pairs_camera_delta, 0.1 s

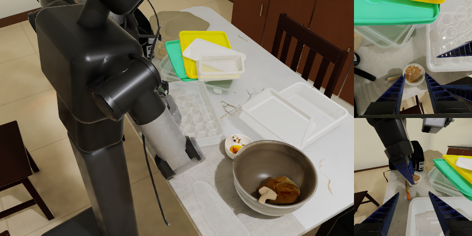R -124 -156 1421, -24 -50 83, 97 -17 18, 80. L -142 -205 1469, 36 68 64, 20 62 -76, 52. Camera 978, -1 -72 -70

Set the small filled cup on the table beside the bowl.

R: position x=-4 y=-7 z=+15 rotation rx=-0.3 ry=+0.2 rz=-0.3 grip=+1 | L: rotation rx=+0.0 ry=+0.1 rz=+0.0 grip=-3
